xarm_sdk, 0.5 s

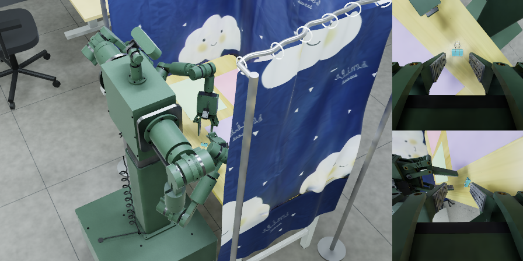R 294 -65 95, 20 79 -58, -14 -56 -82, 49. L 316 16 63, -18 -19 -97, -72 69 0, 49. Camera -506 -1321 1781, 34 59 -73, 87 -50 0
right.set_servo_cartesian([294.0, -64.7, 94.7, -125.1, 0.2, -14.1])
right.set_gripper_position(494)
left.set_servo_cartesian([316.4, 15.8, 62.8, -179.9, -14.9, -133.7])
left.set_gripper_position(491)

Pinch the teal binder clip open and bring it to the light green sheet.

right.set_servo_cartesian([293.9, -64.7, 94.7, -125.1, 0.1, -14.1])
right.set_gripper_position(509)
left.set_servo_cartesian([312.9, 11.8, 51.6, -179.9, -14.9, -134.0])
left.set_gripper_position(506)
